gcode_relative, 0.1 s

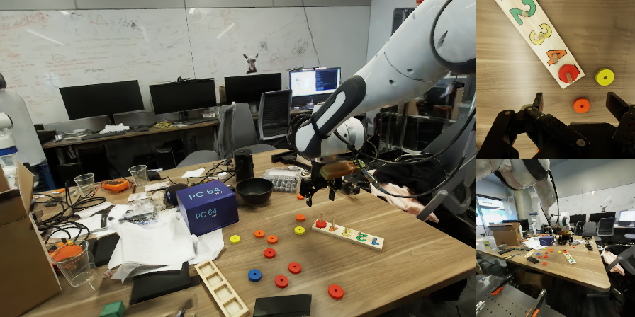R 718 -34 99, 3 1 -100, -5 100 0, 82. Camera 90 385 538, 92 -21 -33, -25 -96 -9

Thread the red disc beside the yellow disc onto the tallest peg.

G91 G1 X-0.7 Y-0.3 Z2.6 A0.0 B0.0 C0.0 S83.0
